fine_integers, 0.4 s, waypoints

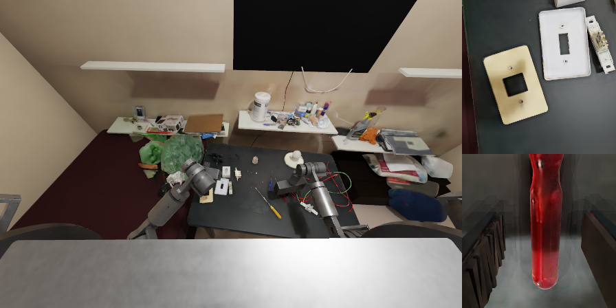R 459 -334 22, 0 0 -100, 21 -98 0, 39. L 483 119 229, 40 -9 -91, -22 -97 0, 96. Base. Camera 62 1 953, 61 0 -79, 0 -100 0
45861,-33387,2222,-31229,-3320,-48,3858,48295,11914,22944,30056,-3391,6455,9600,0,0,0

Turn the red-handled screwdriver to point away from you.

45733,-33398,1536,-31223,-3323,69,0,48294,11921,22945,30057,-3391,6454,9600,0,0,-7
